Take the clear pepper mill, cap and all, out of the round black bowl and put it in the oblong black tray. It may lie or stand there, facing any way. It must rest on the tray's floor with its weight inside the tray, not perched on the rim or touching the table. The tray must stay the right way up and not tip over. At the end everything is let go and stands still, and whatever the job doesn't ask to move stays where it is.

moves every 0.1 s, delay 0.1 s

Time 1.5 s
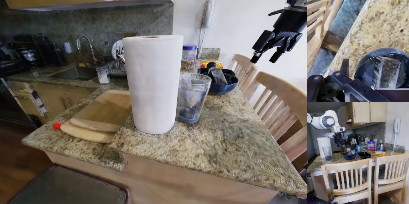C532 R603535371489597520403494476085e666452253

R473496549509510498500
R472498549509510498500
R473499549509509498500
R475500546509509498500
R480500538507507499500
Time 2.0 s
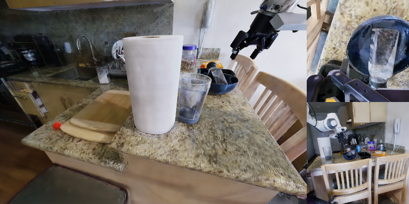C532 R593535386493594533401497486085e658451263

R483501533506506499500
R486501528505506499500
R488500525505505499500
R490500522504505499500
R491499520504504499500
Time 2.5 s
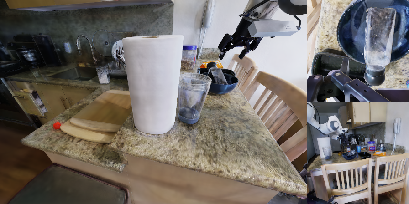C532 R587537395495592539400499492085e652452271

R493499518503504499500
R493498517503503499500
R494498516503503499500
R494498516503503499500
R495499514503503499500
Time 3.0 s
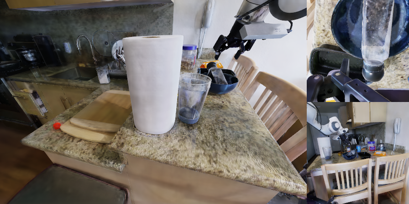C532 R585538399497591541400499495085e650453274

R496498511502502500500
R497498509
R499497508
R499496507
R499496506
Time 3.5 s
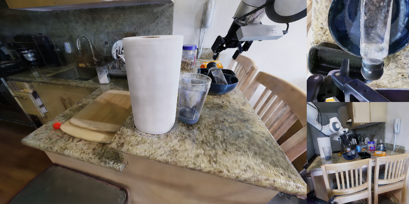C532 R584538400498591542400499496085e649453276

R499496506
R499497505
R500499504
hold
hold
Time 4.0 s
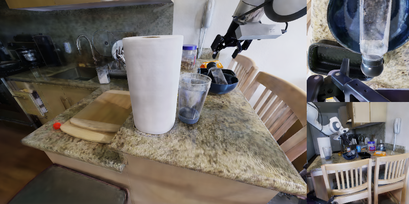C532 R584537402498590543400499497085e649453276

hold
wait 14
R501514499
R501529500500500499500
R500530500
R498538504
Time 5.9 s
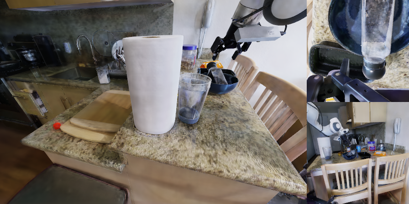C532 R585540402500590543400501497085e648454278

R497540506502500501500
R498540507
R498533506
R499528506
R499522506
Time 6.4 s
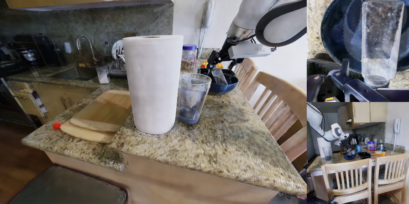C532 R584553403501590543400502497085e646455282

R499519506
R499518505
R499516505
R499515504
R499514504
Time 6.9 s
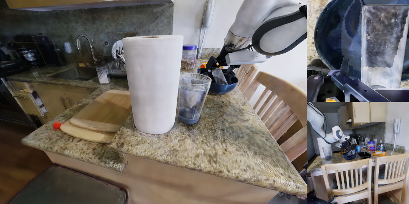C532 R584559404501590543400502498085e644456286

R499513504
R499512503
R499510503
R499508502501499501460
R500506502501499501460
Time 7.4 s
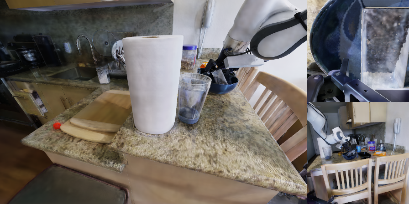C532 R584562405501590543400502498084e643457287

R499505502501499501460
R499504502501500502460
R499504502501500502460
R500504501501500502460
R500504500500500501460
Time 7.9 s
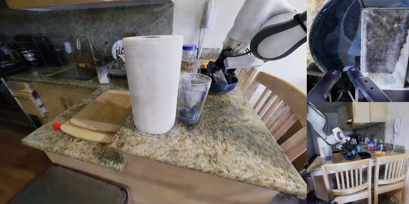C532 R584562406500590544400502497056e643457288

R500504499500500500460
R500504499
R500504499
R500504499
R500504499
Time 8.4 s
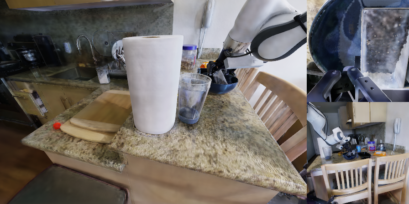C532 R584562406500590544400501497056e643457288

R500504499
R500504499
R500504499
R500504499
R500504499
R500504499
R500504499
R500504499
R500493499499498500490
R500483499498496500490
R500471501495489500490
R501460502493483499490
R503452506492478498490
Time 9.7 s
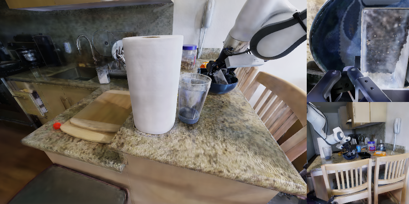C532 R584561406498591542400501493056e644457288

R504447508491475498490
R505449511491474498490
R505453515490473498490
R506462520490472497490
R506469526490471497490
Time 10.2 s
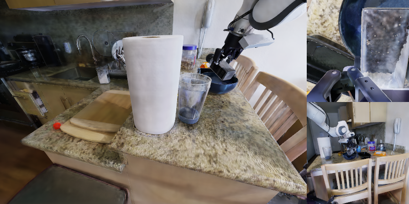C532 R589548410491595531406502466056e645457288

R504480532490471497490
R503487535490471497490
R502493537491471497490
R501495538491471498490
R501497537491472498490
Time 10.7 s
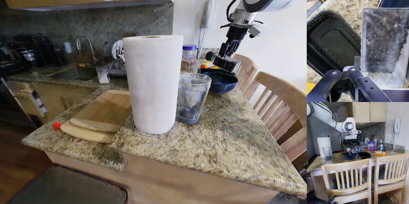C532 R596546420492598517422504438056e644462298

R501498537491472498490
R501500536492471497490
R501501536493471497490
R502503536494472496490
R503503534495474496490
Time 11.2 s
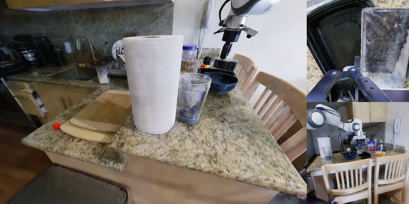C532 R601551431497600504445502416056e641473314

R501499528496479497490
R500498523497483499490
R499496518498487500490
R499495515499489501490
R499493512499491501490
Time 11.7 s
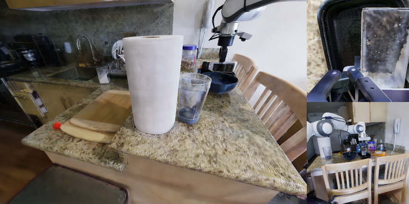C532 R603558439503600500462501407056e639486325

R499492509499492501490
R499491508499492501490
R499491507499492502490
R499491507499493502490
R499489506499494502490
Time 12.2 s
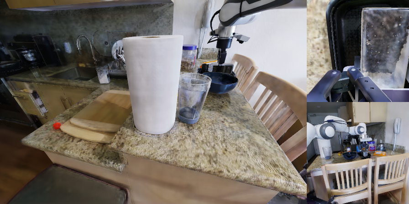C532 R604561442505600499468501405056e638491328

R498487504499494502490
R497485503499495502490
R497484501499495503490
R496484501500496503490
R496484500500496503490
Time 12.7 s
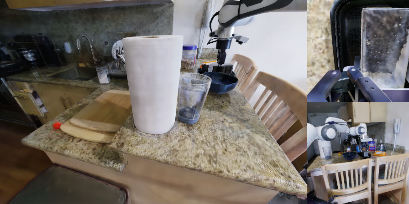C532 R605562443505600499470501405056e638493330

R497486500500497502490
R498490499
R499495499
hold
hold
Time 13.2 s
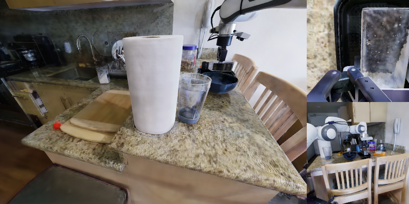C532 R604558444503600499473500404056e638494330

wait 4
R501504499
R501506498500500501490
R502507498
R502508499
R501508499
R500507499501500502490
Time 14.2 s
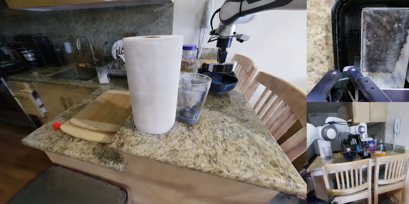C532 R604561443503600498473499404056e639494330

R500507498
R500506498501499503490
R500505498
R500504497
R499504496
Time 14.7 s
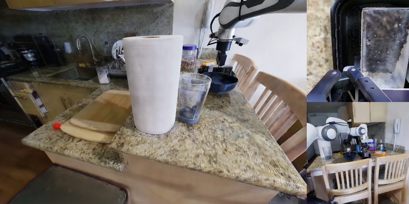C532 R605565444503600498473499404056e639494330

R499503496
R499503496
R499504496
R499503496
R499504496
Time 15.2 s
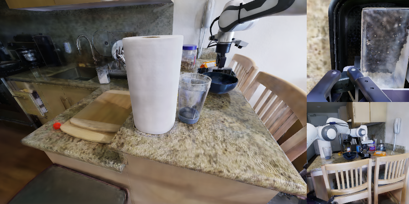C532 R605568444503600499474499404056e639494330

R499504496
R499503496
R500503496
R500503496
R500505495
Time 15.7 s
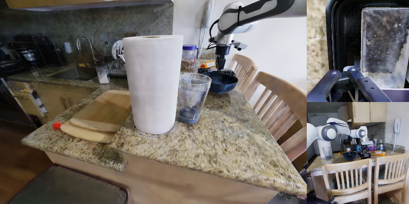C532 R605570444503600499474499404056e639493330

R500507495
R500500500500500500490
hold
hold
hold
R500500500500500500516
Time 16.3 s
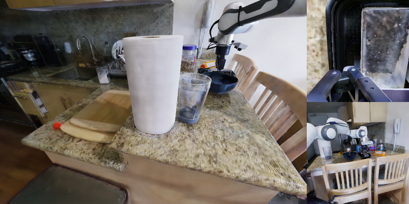C532 R605570444502600499474500404056e640493330

R500500500500500500516
R500500500500500500516
R500500500500500500510
hold
hold
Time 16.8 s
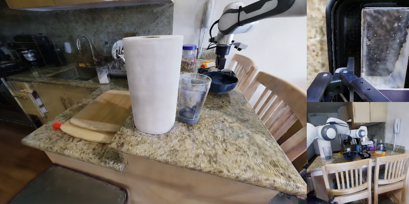C532 R605570444502600499474500403072e640493330

hold
hold
hold
hold
hold
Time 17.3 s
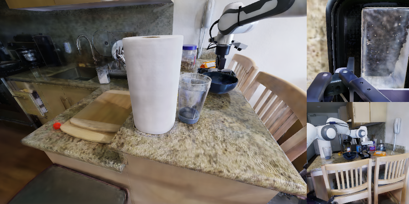C532 R605570444503600499474500403072e639493330

hold
R500488500
R500477500
R500459499501500500500
R500446498503500501500
R500440496503500501500
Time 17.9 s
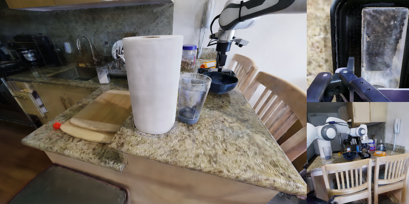C532 R605564444502600500474500404072e639492329

R501439493503500501500
R502458493
R502478495
R502494497
R502503498
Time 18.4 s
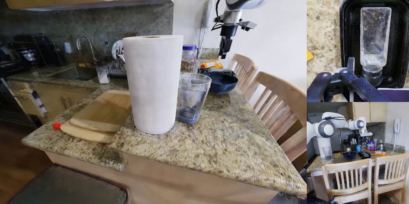C532 R604545443501600503474503404072e640487326

R502504499
R501504499
R501504499
R501503499
hold
hold
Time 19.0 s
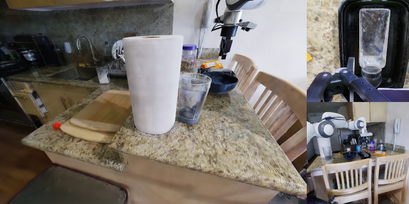C532 R605546442501600502474503404072e640487326

hold
hold
hold
hold
hold
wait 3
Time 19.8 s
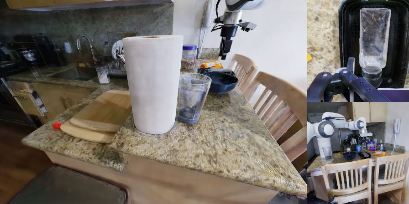C532 R605546442501600503474503404072e640487326

hold
hold
hold
hold
hold
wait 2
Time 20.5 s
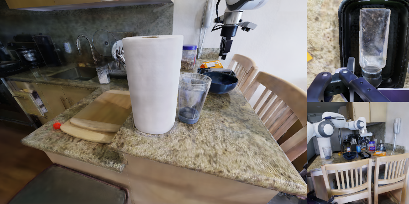C532 R605546442501600503474503404072e640487326

done
